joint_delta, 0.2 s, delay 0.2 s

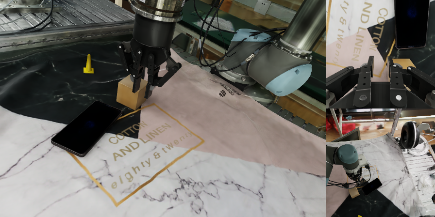R joints -18 -95 111 -105 -89 -34, 447 -25 94, 0 0 -100, 32 -95 0, 27. Camera 757 252 370, -66 -45 -60, -68 70 22

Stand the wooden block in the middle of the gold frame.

R394459541501502398560
